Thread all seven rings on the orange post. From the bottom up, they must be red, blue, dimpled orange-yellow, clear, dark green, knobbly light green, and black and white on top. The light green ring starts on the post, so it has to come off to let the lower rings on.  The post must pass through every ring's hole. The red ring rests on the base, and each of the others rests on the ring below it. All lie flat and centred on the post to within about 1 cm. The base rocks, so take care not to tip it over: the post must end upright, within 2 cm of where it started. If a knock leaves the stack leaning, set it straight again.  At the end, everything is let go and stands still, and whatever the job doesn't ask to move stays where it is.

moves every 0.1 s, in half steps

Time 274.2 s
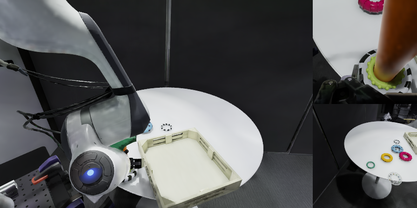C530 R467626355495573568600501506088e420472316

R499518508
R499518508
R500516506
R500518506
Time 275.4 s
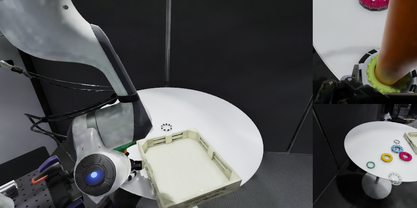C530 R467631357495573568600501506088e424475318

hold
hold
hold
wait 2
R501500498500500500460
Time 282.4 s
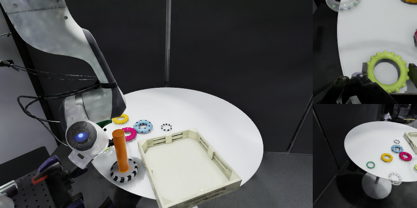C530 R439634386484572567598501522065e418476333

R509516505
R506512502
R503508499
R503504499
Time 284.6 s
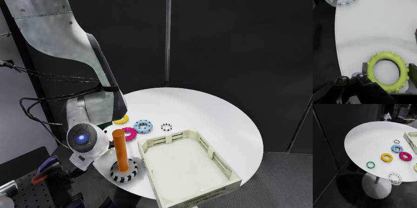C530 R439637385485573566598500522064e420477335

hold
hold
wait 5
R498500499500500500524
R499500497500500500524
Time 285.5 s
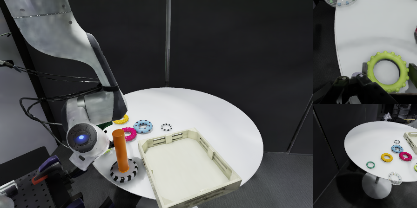C530 R439637385485573567598500522069e419477335

R498500499500500500524
R498500499500500500515
R500500500500500500507
hold
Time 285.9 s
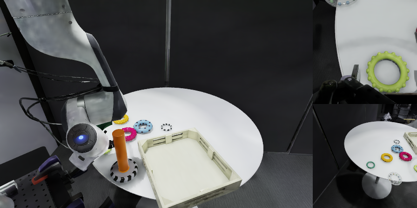C530 R439637385485573567598500522088e419477334

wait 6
R499474496
R499450491
R486426516498496499500
R475408542494490500500
R465416566492486499500
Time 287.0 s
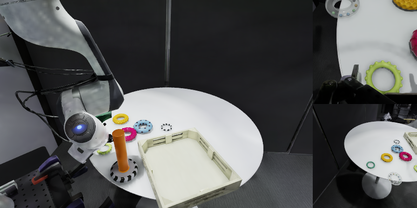C530 R439628388485573566597500522088e412472331

R458430581490484499500
R455450584490484499500
R469466587488482498500
R487476589488482498500
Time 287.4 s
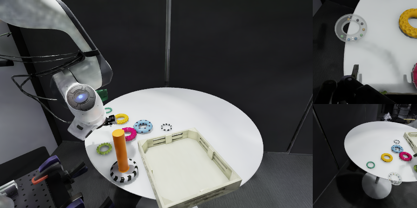C530 R434620399482576563596499529088e403468330

R503482592488482498500
R530494586488484498500
R552506577488484498500
R568518569487484500500
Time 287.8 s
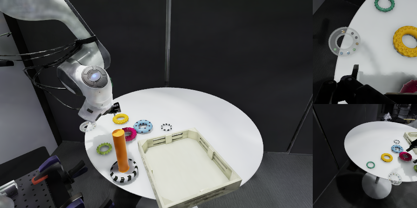C530 R437614412479579557593498538088e402469332

R582534553487484500500
R593544537487484500500
R599550527487484500500
R595552500487484500500
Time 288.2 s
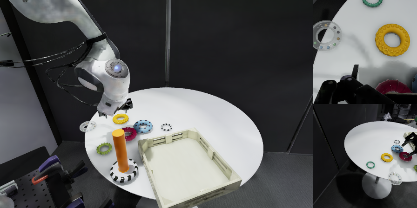C530 R450616417478583552590497544088e408472336

R589552479487482502500
R580550463489482503500
R565546444489482503500
R553544429491482503500
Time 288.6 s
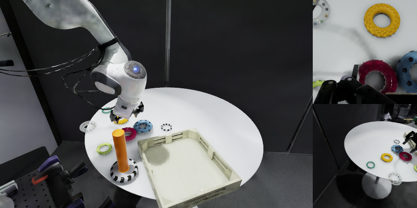C530 R462620411476586546587497550088e414476338

R542542419491482503500
R533542420491482501500
R527540427493482502500
R519540437493482502500
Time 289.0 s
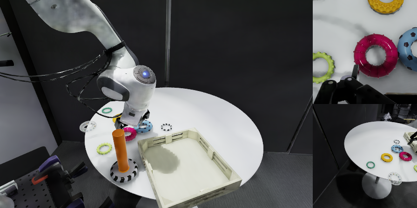C530 R468623400475588542584498554088e417477337

R512538445493482502500
R508542465495486503500
R504542480497488503500
R503544491496490505500
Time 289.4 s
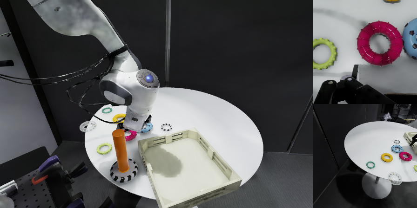C530 R469626396475588540582498557088e419478337

R506544496498492506500
R509544497499492504500
R509540497499492504500
R504534493499492504500
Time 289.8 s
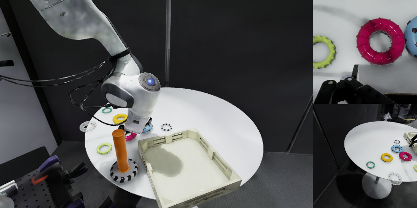C530 R470628396474588539582499557088e421479338

R499530489499494504500
R499526491499494502500
R499522491499494502500
R499522491499494502500
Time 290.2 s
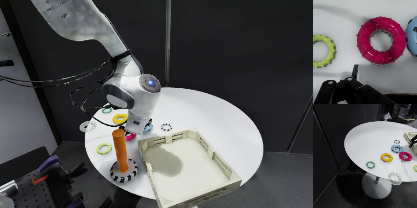C530 R470629396474588539582499558088e421480338

R499522491499494502500
R499522491499494502500
R499522491499494502500
R500520494
R501514496
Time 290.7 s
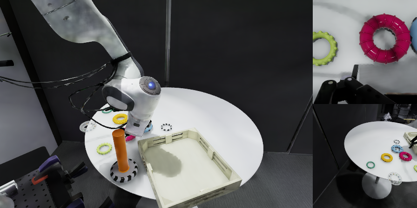C530 R469631395473588538581500559088e422481339

R504508499
R504502501
R501496503
R499496502
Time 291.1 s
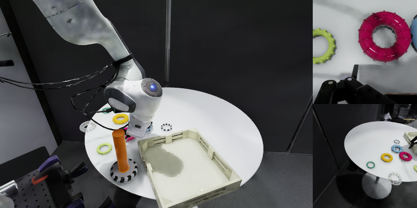C530 R470632395472588538580500560088e423482339

R497496501
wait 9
R499508504
R499516508
R498526512499498502500
R499534515
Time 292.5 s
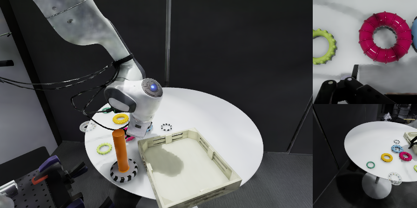C530 R469633395471588537580500560088e424482340

R500540519
R501542522
R500536525
R499530529
